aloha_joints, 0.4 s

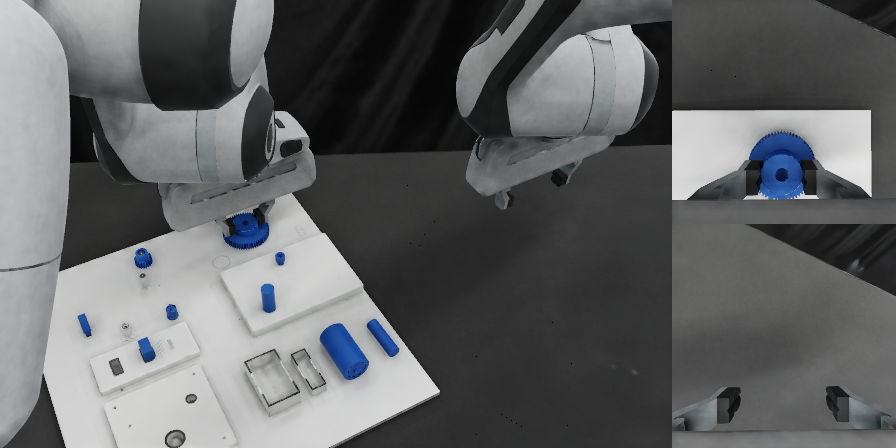R joints 7 19 -8 -132 6 151 17, 529 -266 105, 0 0 -100, 39 -92 0, 76. L joints -25 38 10 -114 -12 151 15, 582 100 30, 0 1 -100, 39 -92 0, 33. Camera -123 48 706, 71 -7 -70, -10 -99 0
[-0.432, 0.663, 0.171, -1.990, -0.208, 2.638, 0.268, 0.42, 0.126, 0.336, -0.144, -2.299, 0.096, 2.633, 0.289, 0.97]

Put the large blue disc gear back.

[-0.426, 0.667, 0.164, -1.986, -0.211, 2.638, 0.270, 0.61, 0.126, 0.336, -0.144, -2.299, 0.096, 2.633, 0.289, 1.00]
